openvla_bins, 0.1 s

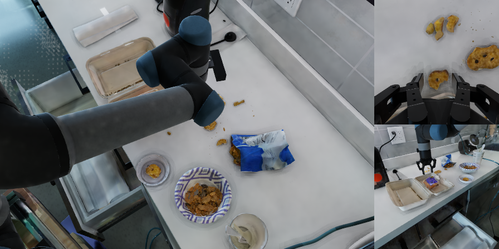R 21 -88 927, 0 46 89, 19 87 -45, 46. Camera 815, 0 -46 -89

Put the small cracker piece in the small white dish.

128 128 129 128 128 128 139
